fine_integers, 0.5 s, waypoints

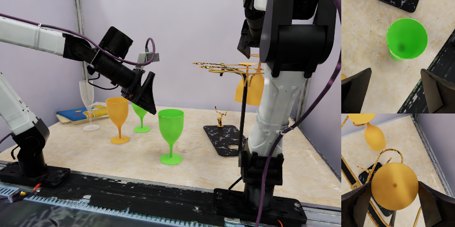R 368 -330 337, 82 -30 -48, -35 -94 -3, 75. L 174 11 192, 44 -68 -58, -80 -60 10, 86. Camera -473 -203 403, 92 20 -33, 22 -98 0
36775,-32953,33672,25303,-4794,15031,7538,17364,1061,19196,22018,-10274,10512,8639

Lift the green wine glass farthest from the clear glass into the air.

36158,-33368,32854,25218,-4997,14375,6496,17000,-987,18519,21623,-12974,9954,8680
